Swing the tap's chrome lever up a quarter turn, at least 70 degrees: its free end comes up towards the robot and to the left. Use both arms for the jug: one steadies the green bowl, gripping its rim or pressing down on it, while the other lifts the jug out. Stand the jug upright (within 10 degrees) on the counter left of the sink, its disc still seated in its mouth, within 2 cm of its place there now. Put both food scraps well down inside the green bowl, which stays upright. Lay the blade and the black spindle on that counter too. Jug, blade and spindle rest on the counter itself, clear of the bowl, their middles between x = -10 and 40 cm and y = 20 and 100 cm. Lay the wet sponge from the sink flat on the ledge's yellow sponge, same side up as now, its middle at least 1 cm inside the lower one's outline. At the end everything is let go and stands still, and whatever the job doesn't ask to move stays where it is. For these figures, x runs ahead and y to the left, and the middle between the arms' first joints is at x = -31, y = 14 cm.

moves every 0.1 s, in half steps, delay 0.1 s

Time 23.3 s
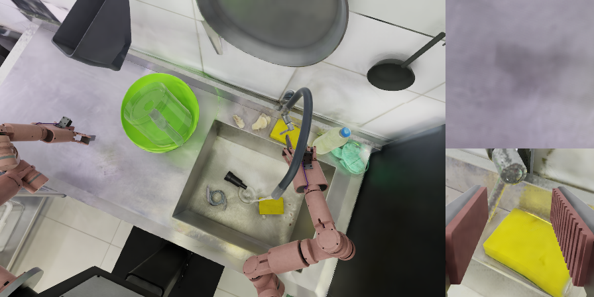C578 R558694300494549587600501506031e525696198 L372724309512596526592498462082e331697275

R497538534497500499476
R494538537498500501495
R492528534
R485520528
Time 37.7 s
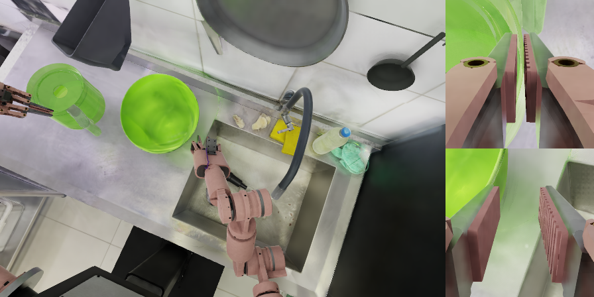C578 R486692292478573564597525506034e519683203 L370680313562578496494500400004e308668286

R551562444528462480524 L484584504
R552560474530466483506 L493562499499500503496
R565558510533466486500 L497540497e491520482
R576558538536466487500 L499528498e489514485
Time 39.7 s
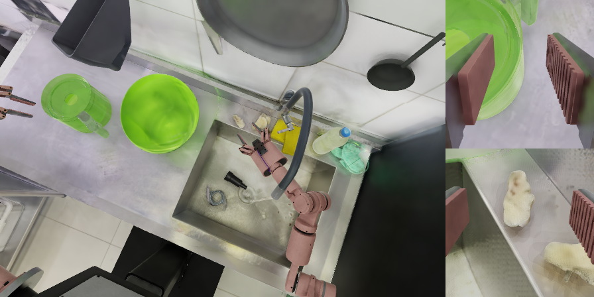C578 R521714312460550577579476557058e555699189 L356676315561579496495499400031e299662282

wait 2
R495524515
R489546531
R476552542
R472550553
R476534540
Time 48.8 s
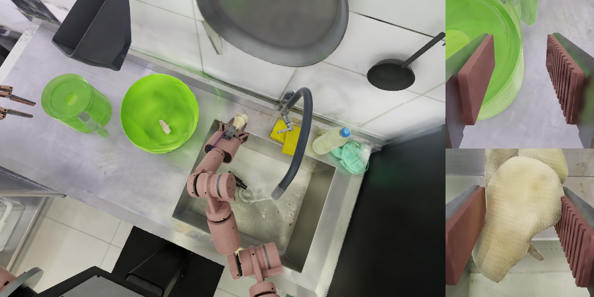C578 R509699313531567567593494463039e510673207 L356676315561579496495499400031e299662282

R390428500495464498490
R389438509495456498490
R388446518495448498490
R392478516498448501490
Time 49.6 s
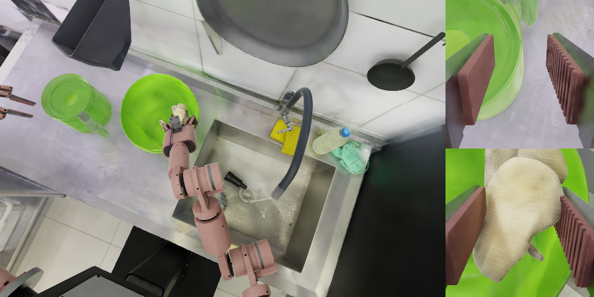C578 R461693316480570569594494533039e505665209 L356676315561579496495499400031e299662282

R421600509497474508490
R442592517497484503490
R461580525498492501490
R476550521
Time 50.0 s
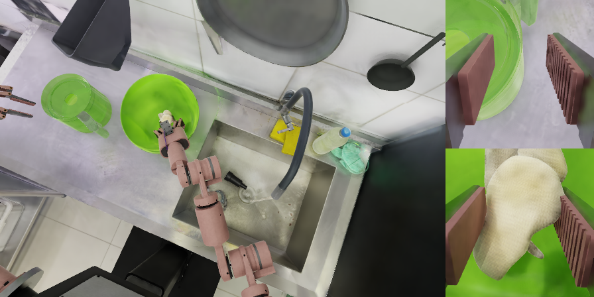C578 R450711319470570565589497545039e505667208 L356676315561579496495499400031e299662282

R488530512
R495512509500500500520
R499504503500500500520
R498502501500498500518
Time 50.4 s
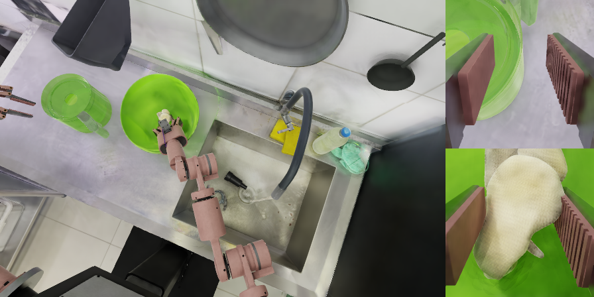C578 R447716322469570564589498545054e503661209 L356676315561579496495499400031e299662282

Re508496503
hold
hold
hold
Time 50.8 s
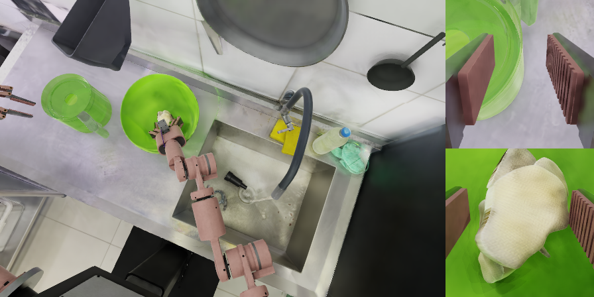C578 R446716321468570564588498547057e503661210 L356676315561579496495499400031e299662282

hold
hold
hold
hold
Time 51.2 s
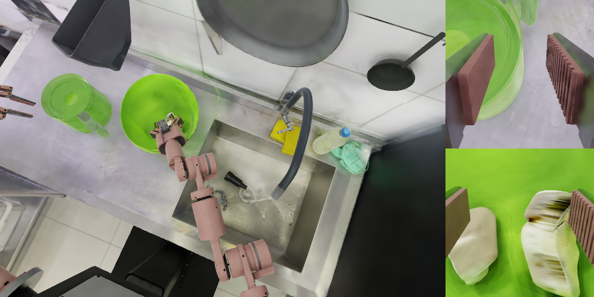C578 R446716321468570564588498547057e503661210 L356676315561579496495499400031e299662282

hold
hold
hold
hold
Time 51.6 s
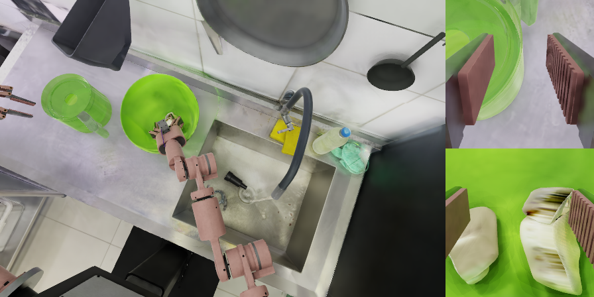C578 R446717321468570564588498547057e503661210 L356676315561579496495499400031e299662282

hold
hold
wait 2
R506482489
R512464478
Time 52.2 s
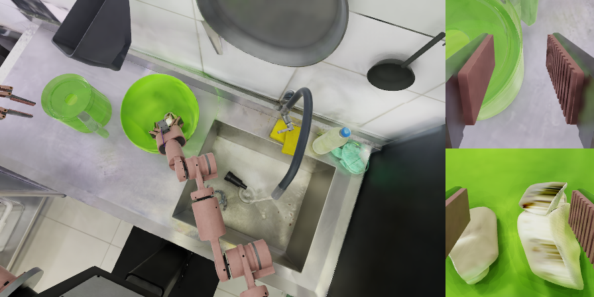C578 R446715321468570564588498547057e504661210 L356676315561579496495499400031e299662282

R524440460498496494500
R536418446494492492500
R549408441489486485500
R558412435485482478500
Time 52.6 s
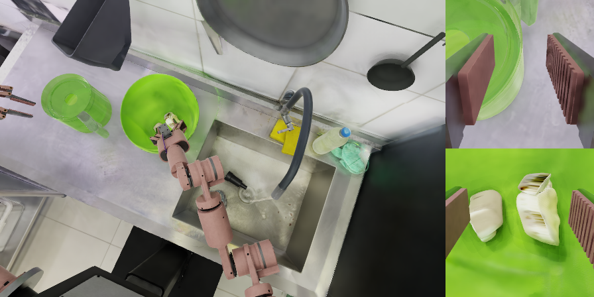C578 R452702310469575559586496551057e508666210 L356676315561579496495499400031e299662282

R567428436481478475508
R571452436478476472508
R575494436475482476506
R574528439476486478500
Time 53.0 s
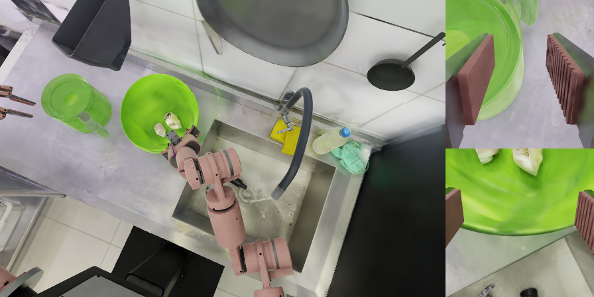C578 R467691296476588541575490566064e514654215 L356676315561579496495499400031e299662282

R572568444476490479500
R567590448477492481500
R559608454479492485500
R550612460480494489500
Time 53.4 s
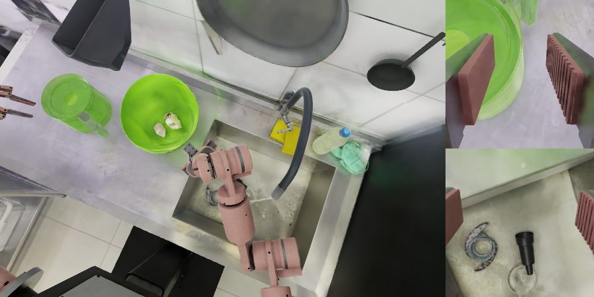C578 R483709283488597522567492574064e519659215 L356676315561579496495499400031e299662282

R546618464483494490500e507556486
R543620467485492489500e504556483
R542620472487490495500
R548616476490490498500
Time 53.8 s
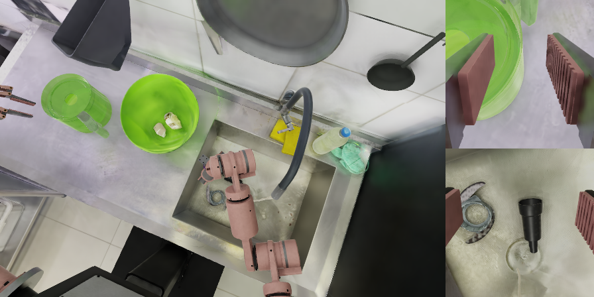C578 R491731277494599511563495578064e523669212 L356676315561579496495499400031e299662282

R563614478494490502500
R570610482499490507500
R570608486502492510500
R567606490503492512500
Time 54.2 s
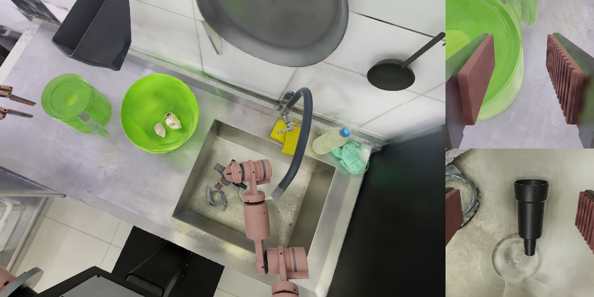C578 R505757273489599509555499584064e532684206 L356676315561579496495499400031e299662282

R544584492501496508500e519540473
R521562493e496522484
R500532496
R499508498
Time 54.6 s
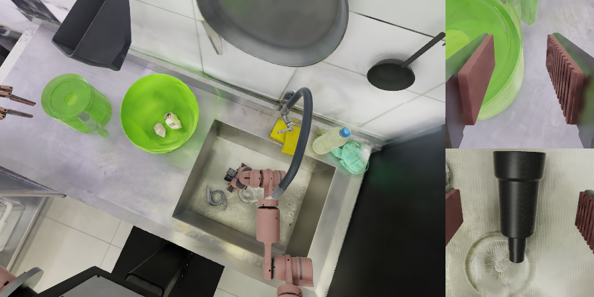C578 R512770273485598509554500584064e537690201 L356676315561579496495499400031e299662282

hold
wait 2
R507528495
R512556488
R508576488
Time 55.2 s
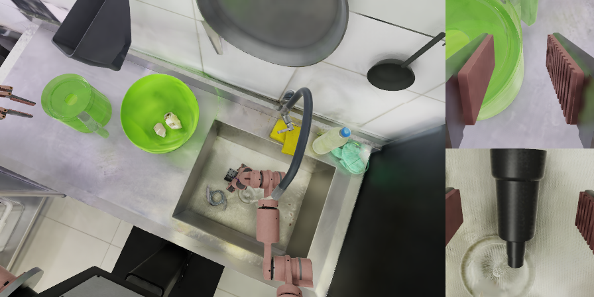C578 R513776272485598510554500584064e536691200 L356676315561579496495499400031e299662282

R501584493
R497562497
R496538500
R496516502500500500460
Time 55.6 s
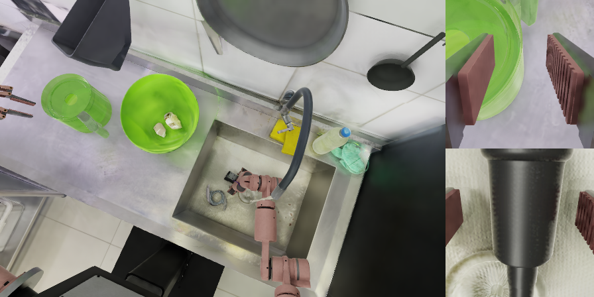C578 R514789271485599509554500584064e535692200 L356676315561579496495499400031e299662282

R497506499500500500460
R498502501500500500460
R499500498500500500464
R500500500500500500464
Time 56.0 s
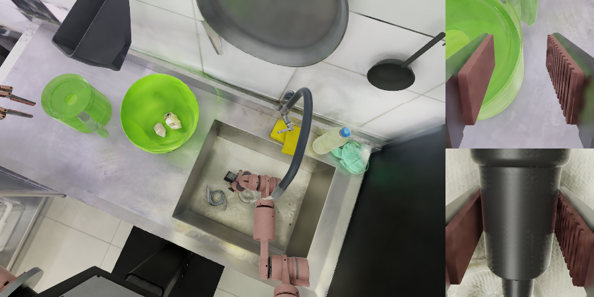C578 R513790272485598510554500584037e534691201 L356676315561579496495499400031e299662282

R501500502500500500464
hold
hold
hold
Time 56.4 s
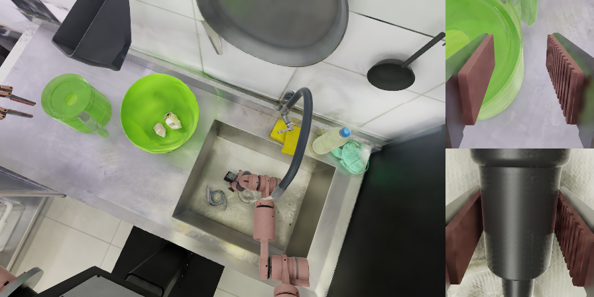C578 R513791271485599509554500584037e534691201 L356676315561579496495499400031e299662282

R497476499
R495452498497500499490
R483422496494500496490
R469398493489502494490
R460388493487502495490
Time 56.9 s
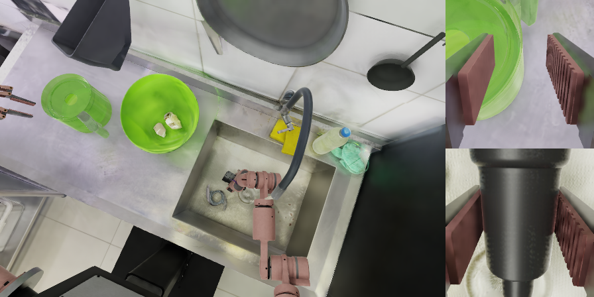C578 R510778269487599505554503584037e534689202 L356676315561579496495499400031e299662282

R452384489487504495490
R449384486487504495490
R447384483488502496490
R446386479488504498490
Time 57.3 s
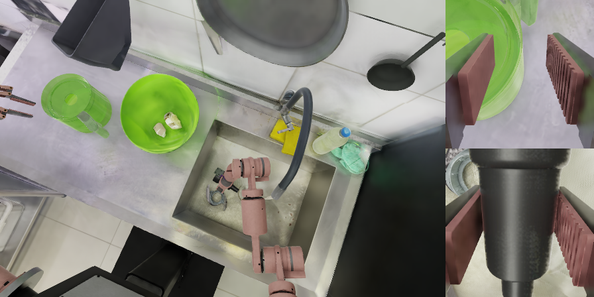C578 R501754266491599494557510582037e527678209 L356676315561579496495499400031e299662282

R445388477490504502490e454442519
R438392476492504506490e455452512
R428396473493506509490
R415410472495508515490
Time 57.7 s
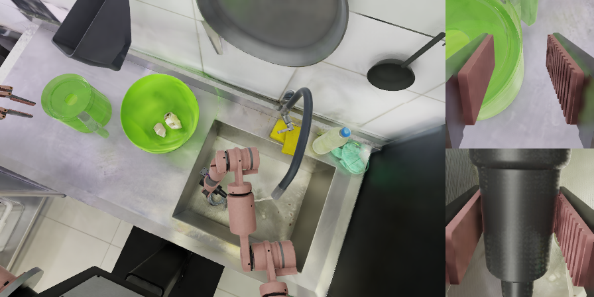C578 R489731260489598486560518578037e518666213 L356676315561579496495499400031e299662282

R405422474495508519490
R392442475494510522490
R382456477494512526490
R377476479493512529490
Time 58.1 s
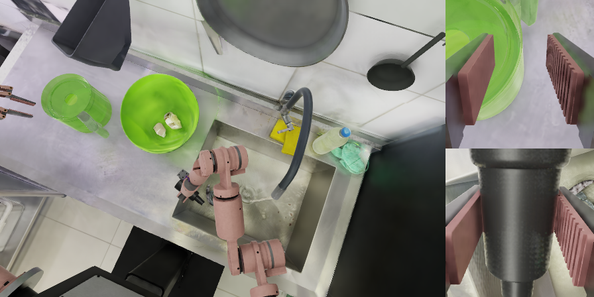C578 R467715255473595484562530572037e510661212 L356676315561579496495499400031e299662282

R374492483493512529490
R377514484494512528490
R381532484494512526490
R407548484495508519490
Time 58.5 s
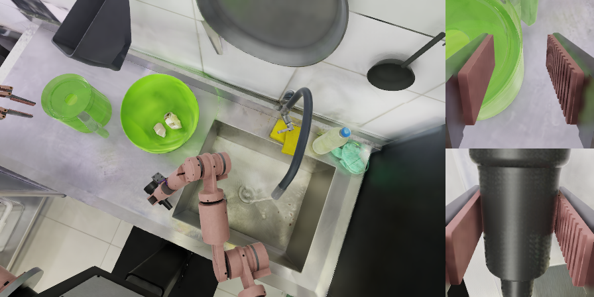C578 R438717252450585484561548564037e501665208 L356676315561579496495499400031e299662282

R434556486496504512490
R464546491496502506490
R486532493
R495516498500500500516
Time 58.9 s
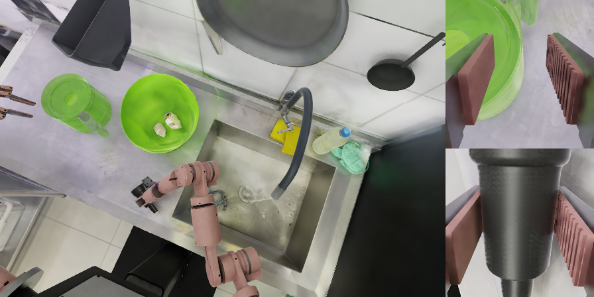C578 R428726250445582483559553561037e498669205 L356676315561579496495499400031e299662282

R497506499500500500516e515506505
R500502500500500500515e516504507
R505502502
hold
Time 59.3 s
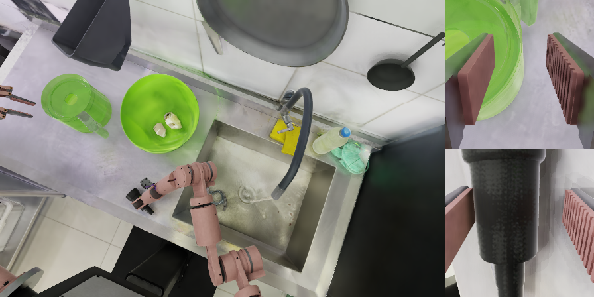C578 R427726249444581483558553561051e499669205 L356676315561579496495499400031e299662282

hold
hold
hold
hold
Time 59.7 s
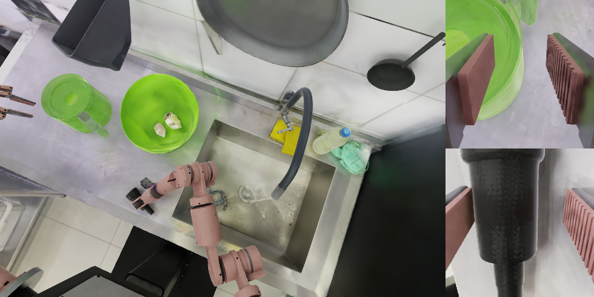C578 R427726249444581483558553561051e499669205 L356676315561579496495499400031e299662282

R507480501
R514462503502498499500
R541454505506490493500
R564454504509484490500
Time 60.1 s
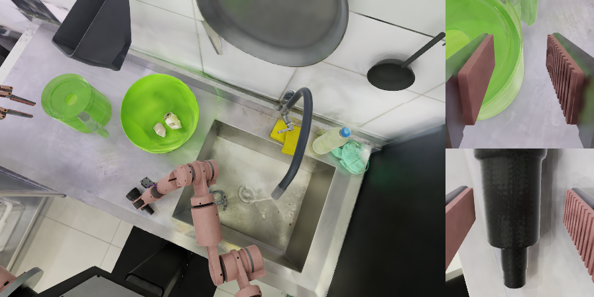C578 R432720249447583482558551564051e501668206 L356676315561579496495499400031e299662282

R593476505515474483500
R614500503519464477500
R620522502518462475526
R618538503519460473526
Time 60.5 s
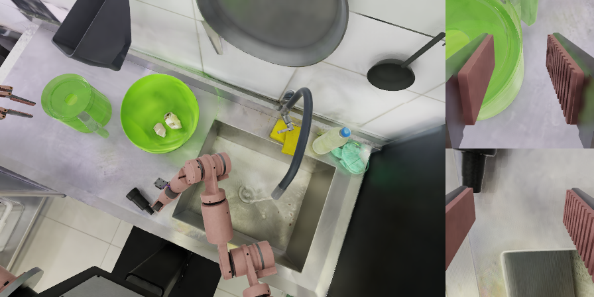C578 R451718249461590482547537580056e507666209 L356676315561579496495499400031e299662282

R609562502519454473517
R600578500518452475500
R580596499516450481500
R561610501515448485500
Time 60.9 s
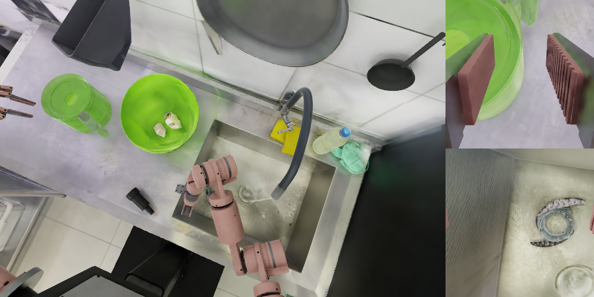C578 R474735250487598487515515598077e516674208 L356676315561579496495499400031e299662282

R549616499516452487500
R544618497517454489500
R537616495514462492500
R531616496510470494500
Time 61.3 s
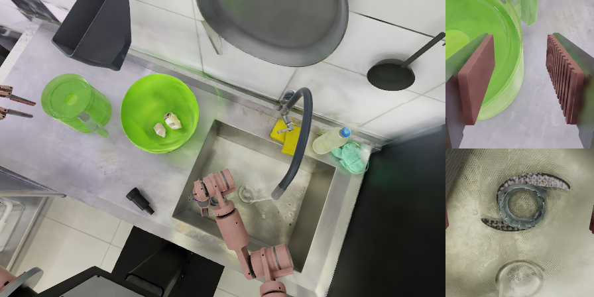C578 R483760251498600497482502598077e523686202 L356676315561579496495499400031e299662282

R517588495505482496500
R508562494502492499500
R502530499
R501508497e491506495
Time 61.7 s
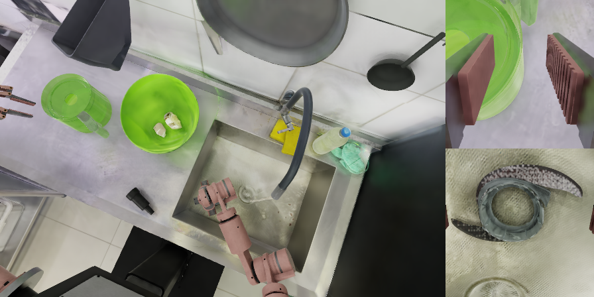C578 R486773250499600501473499596077e525692198 L356676315561579496495499400031e299662282

Re491504495
hold
hold
hold
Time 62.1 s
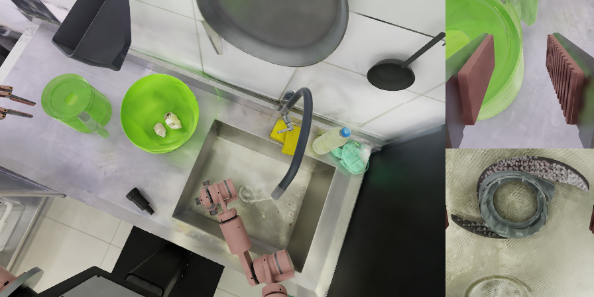C578 R487774251500600501474499596077e525693197 L356676315561579496495499400031e299662282

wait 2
R513522501
R529546503
R526566500
R520576501497500499500
R510558498
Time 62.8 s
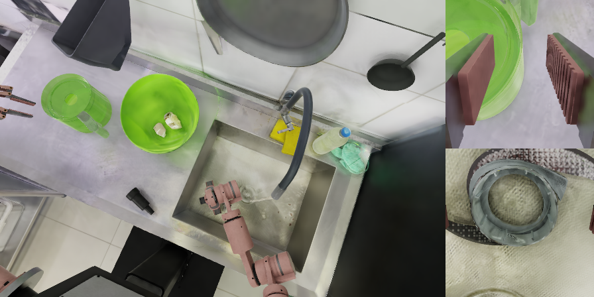C578 R491785251500600501473499596077e526694196 L356676315561579496495499400031e299662282

R503536497
R500518500500500500460
R499506498500500500460
R499500498500500500460
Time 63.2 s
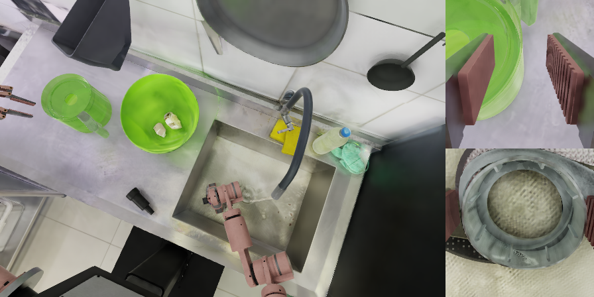C578 R492792251500600499473501596059e524694196 L356676315561579496495499400031e299662282

R500500500500500500460
R500500500500500500460
R500500500500500500460
R498474501500502500490
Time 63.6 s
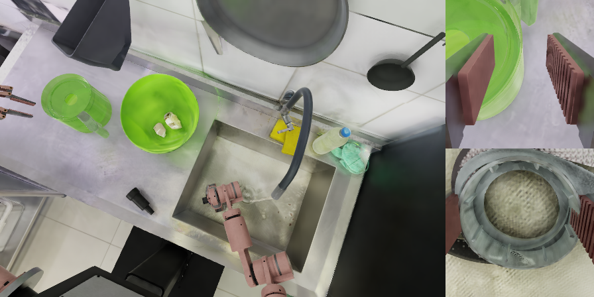C578 R492792251500600500473500596059e524694196 L356676315561579496495499400031e299662282

R499450503499504498490
R497416508495514498490
R496386510490522498490
R492372518490528498490
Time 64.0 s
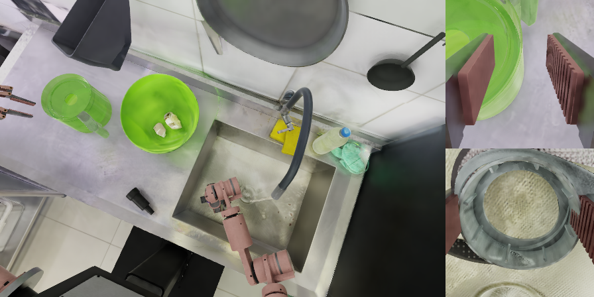C578 R492778251502600496481505598059e524690199 L356676315561579496495499400031e299662282

R491370519490534496490
R489368520490536496490
R489368520492536497490
R483370522497536499490e467422529
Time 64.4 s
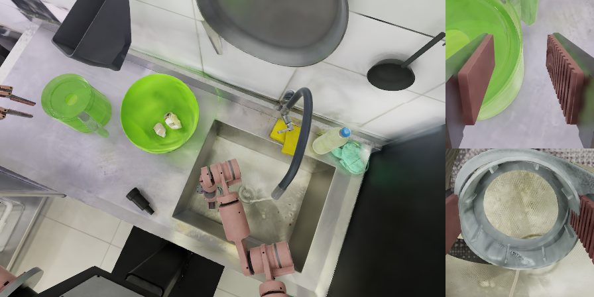C578 R490747255502599486510514599059e518673209 L356676315561579496495499400031e299662282

R475372523501534497490e463422522
R447392524508530503490
R427408528514526507490
R404434529515522511490
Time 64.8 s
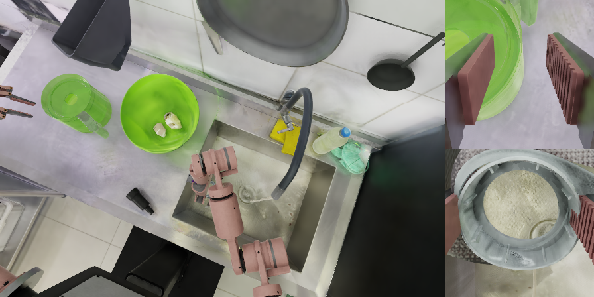C578 R483726259498599490532510594059e512661213 L356676315561579496495499400031e299662282

R383450531518520512490
R383480525516516513490
R388502522514514514490
R420532516510510509490
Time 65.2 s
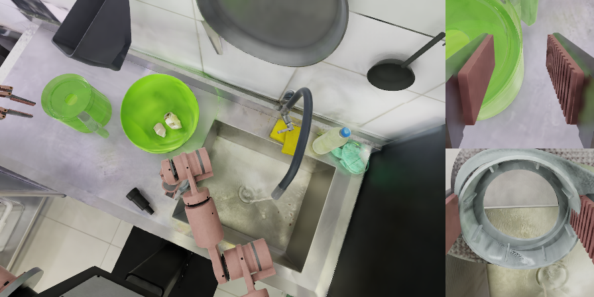C578 R459718266488599503545503589059e502653210 L356676315561579496495499400031e299662282

R444552510507504506490
R471548503
R490534498
R497518499500502500524
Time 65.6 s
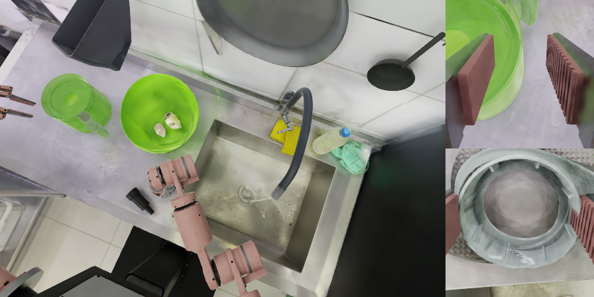C578 R449727268485598508548501588059e497654208 L356676315561579496495499400031e299662282

R500508500500502500524
R500502500500500500521
R500500500500500500506
hold
